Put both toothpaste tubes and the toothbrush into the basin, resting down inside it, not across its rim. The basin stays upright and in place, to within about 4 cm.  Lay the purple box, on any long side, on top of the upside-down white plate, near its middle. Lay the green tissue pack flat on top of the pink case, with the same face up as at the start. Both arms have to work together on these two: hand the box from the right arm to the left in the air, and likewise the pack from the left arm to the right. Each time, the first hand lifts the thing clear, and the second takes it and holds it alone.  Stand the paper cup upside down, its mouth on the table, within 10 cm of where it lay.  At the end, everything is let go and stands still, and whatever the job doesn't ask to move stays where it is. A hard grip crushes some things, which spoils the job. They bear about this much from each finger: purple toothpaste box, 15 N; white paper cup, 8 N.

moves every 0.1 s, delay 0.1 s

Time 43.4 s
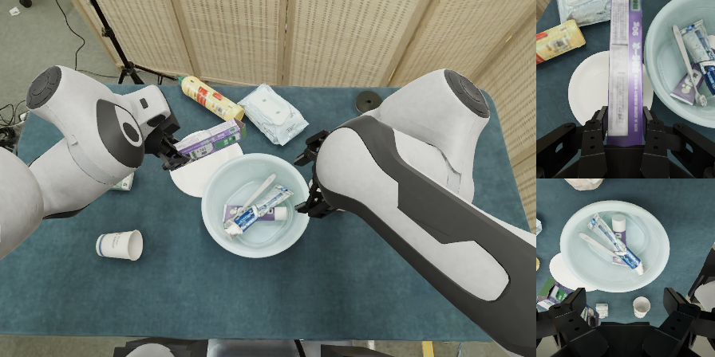C568 R517647306453588501498500400085e572545199 L453673337533593518549500413036e438546232

L493557517501496501500
R499501501 L498537515
R500502501 L500519515
L500505514
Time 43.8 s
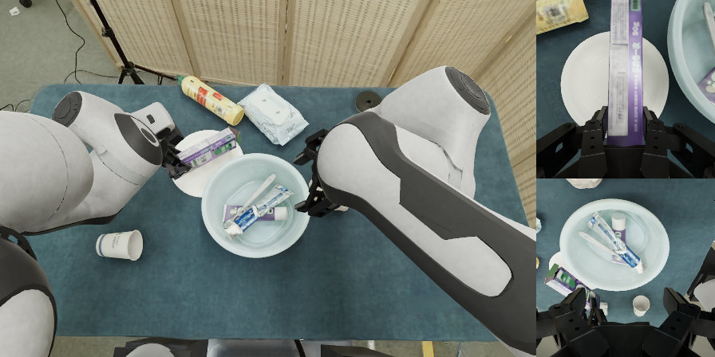C568 R517647307452588501499500400085e572545199 L451689338531593518554498416036e442550246

L499498513503501500500
L499497512503501499500
L499498510503501499500
L499499508
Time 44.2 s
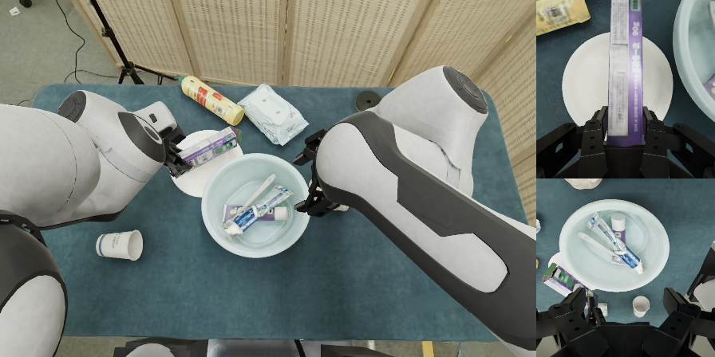C568 R517647307453588500499499400085e572545200 L451689340531593519554499416036e442551248

L498501505
L498501502
L498501501
L498501500
